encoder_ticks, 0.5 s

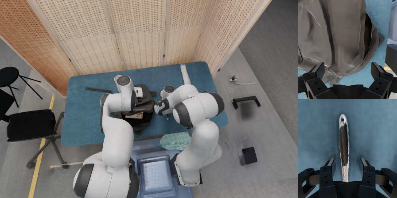R joints 19 15 -3 -147 2 161 148, 426 -135 24, -1 -1 -100, -1 100 -1, 42. L joints 19 -37 -36 -152 -23 122 40, 366 133 266, 7 0 -100, -99 -9 -7, 81. Camera -115 6 1225, 48 0 -88, -4 -100 -2
2266,2220,2009,373,2071,3885,3736,42,2268,1629,1636,322,1782,3440,2505,81

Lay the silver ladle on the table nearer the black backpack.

2282,2039,1990,320,2049,3763,3753,75,2268,1629,1636,322,1782,3440,2505,81
